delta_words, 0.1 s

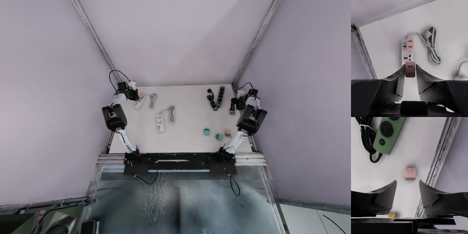R 470 876 587, -14 83 54, 98 4 20, 62. L -378 842 705, 24 67 70, 95 -1 -32, 26. Camera 958, -3 86 50, 100 4 0

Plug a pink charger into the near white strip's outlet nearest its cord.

R right 2 up 7 near 1 tipaway 2 tipright 2 open 1 L up 3 away 4 tipaway 1 close 16
